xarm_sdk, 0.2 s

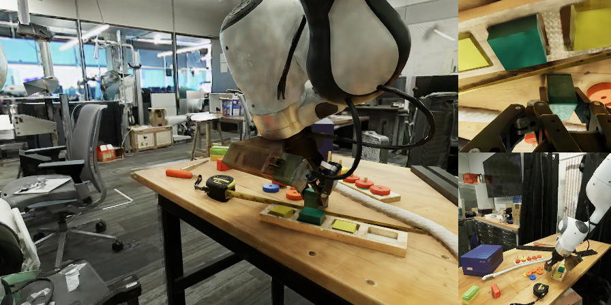R 506 -7 26, 53 0 -85, 1 100 0, 27. Camera 58 -288 220, 64 74 -21, 75 -66 -1
arm.set_servo_cartesian([506.1, -7.4, 25.6, -180.0, 31.8, 179.7])
arm.set_gripper_position(285)

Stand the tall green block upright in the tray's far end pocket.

arm.set_servo_cartesian([506.0, -7.1, 35.1, -180.0, 31.8, 179.0])
arm.set_gripper_position(0)
